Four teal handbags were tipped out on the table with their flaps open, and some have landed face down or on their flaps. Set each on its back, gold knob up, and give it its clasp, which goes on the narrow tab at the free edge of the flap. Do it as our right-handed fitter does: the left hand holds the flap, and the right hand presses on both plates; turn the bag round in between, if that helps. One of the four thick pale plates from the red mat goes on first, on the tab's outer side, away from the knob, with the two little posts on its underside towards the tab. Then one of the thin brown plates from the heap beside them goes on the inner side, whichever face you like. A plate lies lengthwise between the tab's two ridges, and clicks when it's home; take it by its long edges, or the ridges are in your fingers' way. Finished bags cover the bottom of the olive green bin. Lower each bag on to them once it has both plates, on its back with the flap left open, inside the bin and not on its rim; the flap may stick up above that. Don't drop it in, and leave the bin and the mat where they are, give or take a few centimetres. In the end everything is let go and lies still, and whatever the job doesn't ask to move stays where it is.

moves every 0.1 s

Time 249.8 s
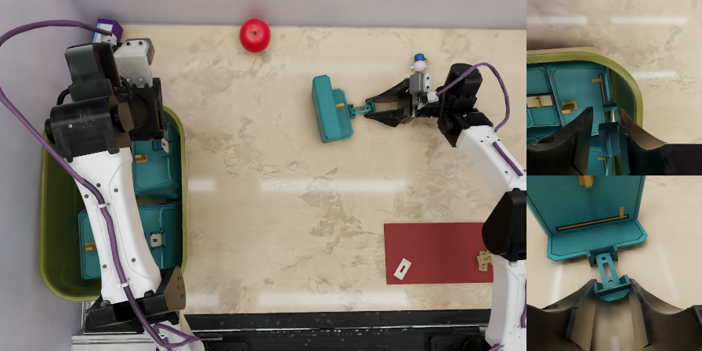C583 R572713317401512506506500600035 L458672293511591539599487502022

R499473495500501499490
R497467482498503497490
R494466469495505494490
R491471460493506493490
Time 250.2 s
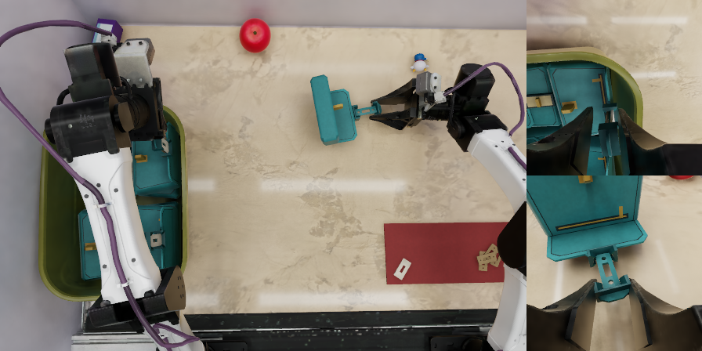C583 R571703312402517510510502599035 L458672293511591539599487502022

R491484472495504494490
R492493471494504493490
R494501469491505492490
R495505457487507490490
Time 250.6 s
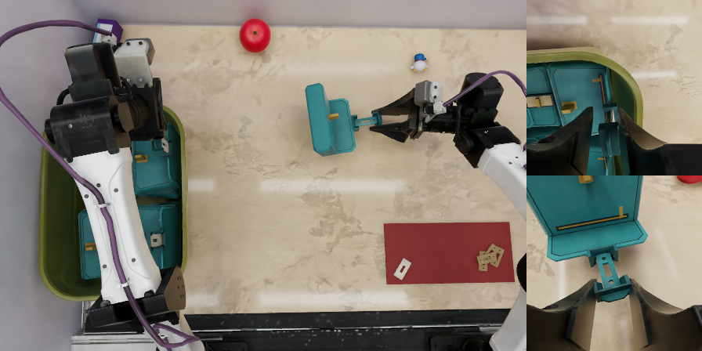C583 R569696303404525513515506599035 L458672293511591539599487502022

R495500466490505492490
R492492467493504491490
R491491467493504490490
R492497458489505487490
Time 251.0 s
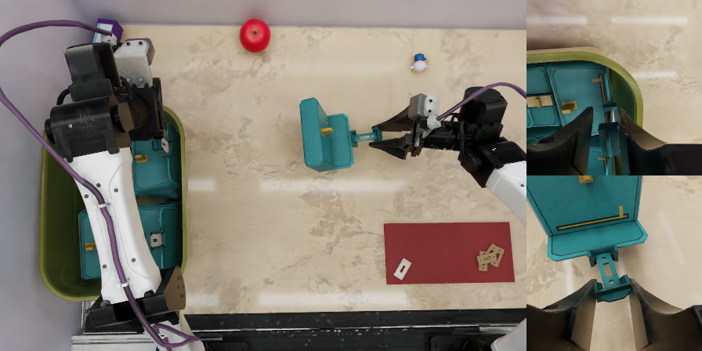C583 R566691295407533516519508598035 L458672293511591539599487502022

R494502464490504490490
R493502464490503489490
R494504463489503487490
R492504457487503484490
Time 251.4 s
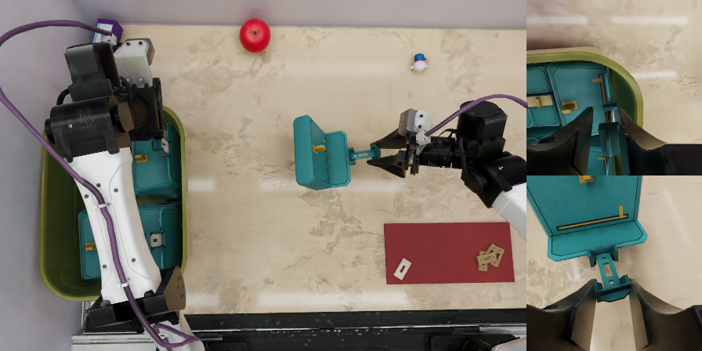C583 R563686283413546515523511597035 L458672293510591539599488502022

R494505465489502488490
R492504463490501487490
R493505462490501485490
R493506461490501483490
